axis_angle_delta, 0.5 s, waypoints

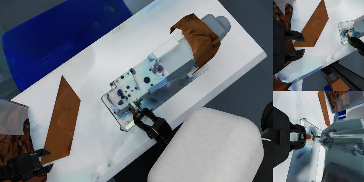R 280 -20 11, 81 18 -56, 22 -98 0, 25. L 338 369 55, -12 -39 -91, -95 30 0, 35. Camera 192 51 1015, 17 -12 -98, -60 -80 0

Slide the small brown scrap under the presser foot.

right position: 2.7 0.7 -0.1; rotation: 0.79 0.26 -0.55 0.4; gripper: 1.9
left rotation: -0.13 -0.97 -0.19 0.1; gripper: 3.4
